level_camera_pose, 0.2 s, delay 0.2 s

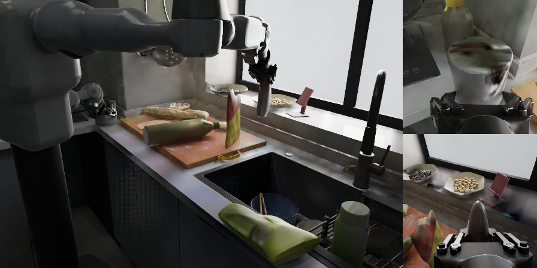R 231 252 1176, 30 61 74, 92 3 -39, 31. L -483 512 1586, -10 58 81, 99 0 13, 89. Camera 553, 0 35 94, 100 0 0
R558563544530561574592503461031 L379628646490558581599500513089

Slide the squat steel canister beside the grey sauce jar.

R584561554548557567582499443000 L377628658485558581598500518089
